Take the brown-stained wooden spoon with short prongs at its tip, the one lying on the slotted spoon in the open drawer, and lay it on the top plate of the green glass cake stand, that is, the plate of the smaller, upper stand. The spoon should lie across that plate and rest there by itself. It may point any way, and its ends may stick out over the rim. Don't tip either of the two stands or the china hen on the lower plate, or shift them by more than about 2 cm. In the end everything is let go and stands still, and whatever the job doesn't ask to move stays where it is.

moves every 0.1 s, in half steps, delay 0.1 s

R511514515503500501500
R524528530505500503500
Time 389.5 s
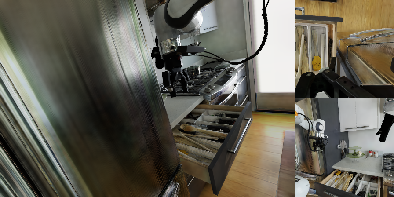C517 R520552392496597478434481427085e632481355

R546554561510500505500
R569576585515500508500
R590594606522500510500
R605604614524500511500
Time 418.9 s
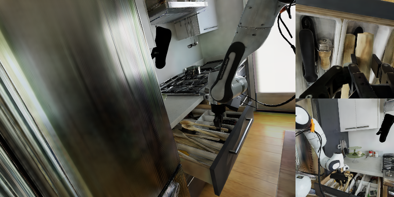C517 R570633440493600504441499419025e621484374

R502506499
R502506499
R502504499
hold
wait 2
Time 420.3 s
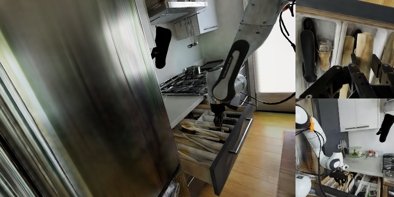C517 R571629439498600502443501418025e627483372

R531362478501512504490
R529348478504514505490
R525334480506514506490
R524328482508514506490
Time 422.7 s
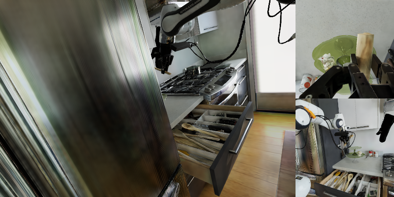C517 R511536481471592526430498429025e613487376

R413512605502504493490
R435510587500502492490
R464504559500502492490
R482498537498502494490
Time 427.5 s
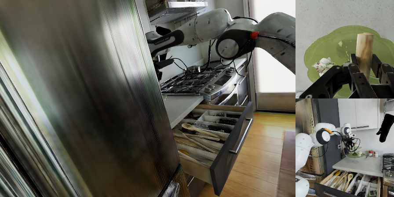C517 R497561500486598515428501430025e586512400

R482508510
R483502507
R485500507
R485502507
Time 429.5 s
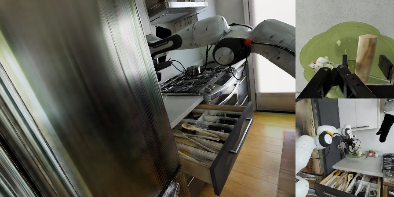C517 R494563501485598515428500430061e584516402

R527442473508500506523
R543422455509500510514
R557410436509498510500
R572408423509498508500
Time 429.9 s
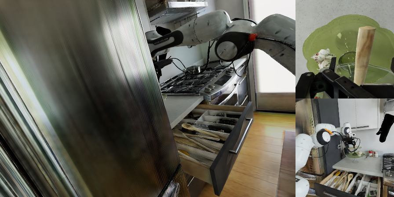C517 R495554501479596520427499431085e588510398

R574428422508498506500
R569448426508496504500
R553478442
R539498456
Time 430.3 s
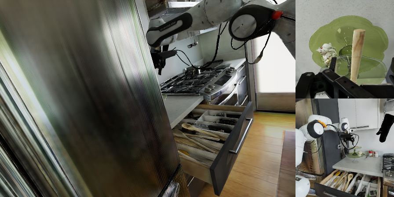C517 R501542494474594524428498431085e596498389

R528508470
R521510479502498493500
R518506484502498493500
R514502485
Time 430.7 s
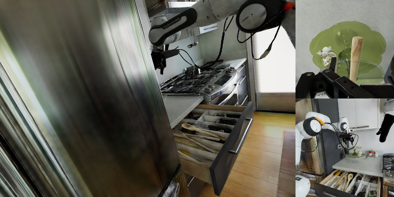C517 R503544492476594524428499430085e600494386

R509498489
R506498494
R504498499
hold
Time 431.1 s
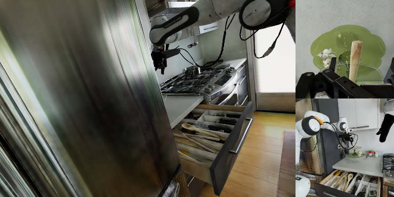C517 R505543490476594524429500430085e601493385

R499502504
R497502505
R497502505
R497502505
R497502505
R497502505
R497502503
R497502503
R497500503
R497500503
R497498503
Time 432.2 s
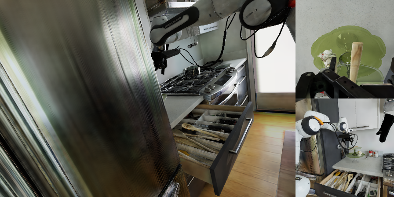C517 R505544490477594524428500430085e601493384

R497498503
R497496503
R499496503
R499498503
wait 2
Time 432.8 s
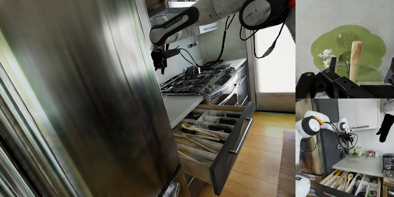C517 R505543490477594524428500430085e601493385

hold
hold
hold
hold
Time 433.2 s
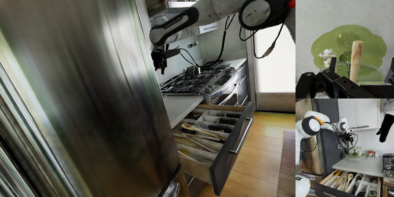C517 R505543491477594524428500430085e601494385

hold
hold
hold
hold
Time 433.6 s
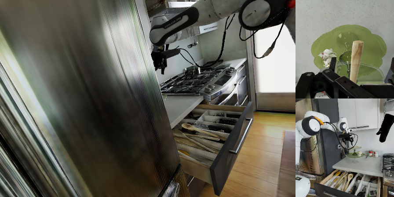C517 R505543491477594524428500430085e601494385

hold
hold
hold
hold
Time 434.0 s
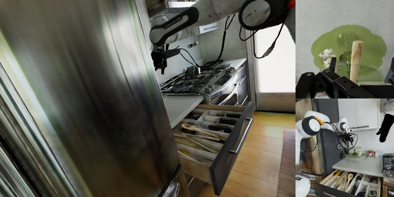C517 R505543491477594524428500430085e601494385

done
